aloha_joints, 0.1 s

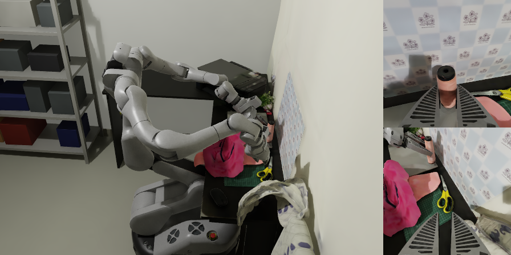R joints -30 -63 -44 -93 22 -51 67, 355 -258 175, 29 47 -84, 85 -53 0, 27. L joints 39 40 51 -99 -82 44 39, 461 72 116, 73 -23 -64, -30 -95 0, 38. Base. Camera 6 -1528 1236, 2 83 -56, 100 -2 0
[0.682, 0.690, 0.899, -1.736, -1.437, 0.768, 0.687, 0.32, -0.527, -1.100, -0.772, -1.623, 0.390, -0.897, 1.177, 0.23, 0.000, 0.000, 0.000]

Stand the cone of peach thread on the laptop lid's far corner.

[0.719, 0.705, 0.858, -1.756, -1.421, 0.783, 0.667, 0.28, -0.527, -1.100, -0.772, -1.623, 0.390, -0.897, 1.177, 0.23, 0.000, 0.000, 0.000]
